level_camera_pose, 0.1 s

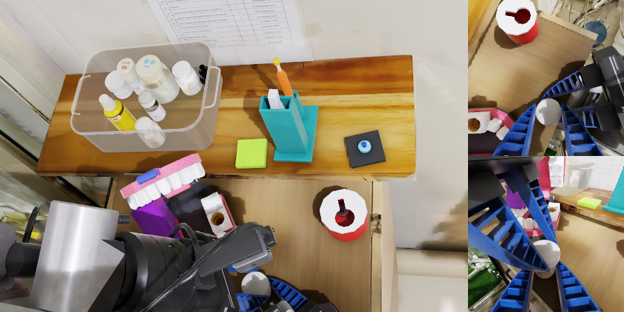R -175 737 178, -56 30 77, 81 0 59, 28. L -179 701 181, 42 90 14, 33 -1 -95, 36. Camera 717, -25 85 46, 96 28 0
R456684295444530577581500559028 L455675295542590514533499405036

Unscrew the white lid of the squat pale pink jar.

R456684294444530577581500559000 L456673296542590514532500405000
